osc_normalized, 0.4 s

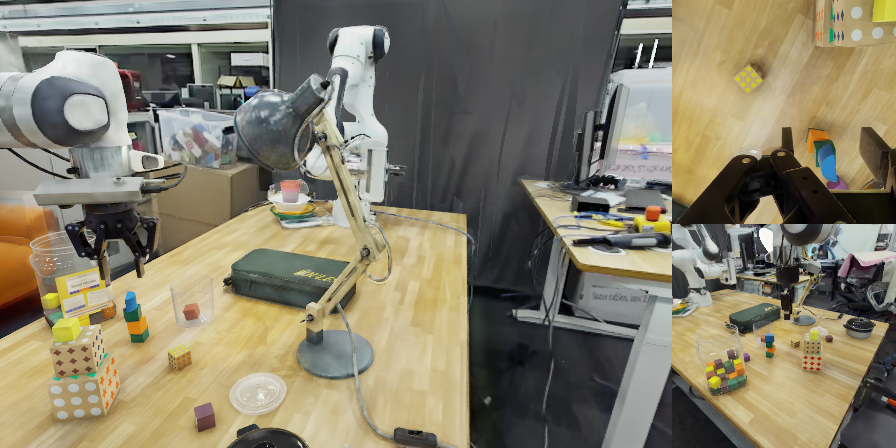R 512 149 186, -1 -2 -100, -63 77 -1, 52. Camera 145 -471 479, 83 46 -31, 49 -87 2

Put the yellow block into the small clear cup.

[-0.264, -0.039, 0.033, 0.000, 0.001, 0.004, -0.18]
